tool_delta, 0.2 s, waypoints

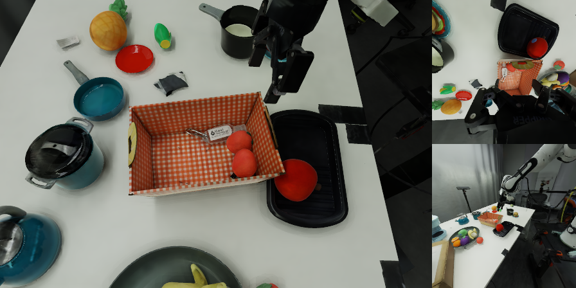R 79 356 293, -20 96 -19, 19 -15 -97, 88. Camera 536, 1 89 45, 100 -1 0

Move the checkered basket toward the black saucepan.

R461446525494487508500
